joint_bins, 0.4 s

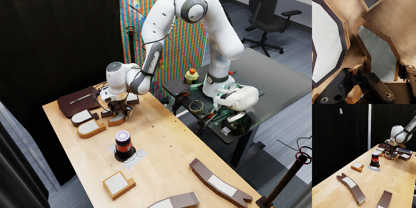R joints -14 33 5 -117 -7 150 -41, 585 -100 16, 0 -2 -100, -59 81 -1, 52. Camera 882 754 940, -38 -63 -68, -85 52 0

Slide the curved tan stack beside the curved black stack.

131 128 125 128 131 128 126 34
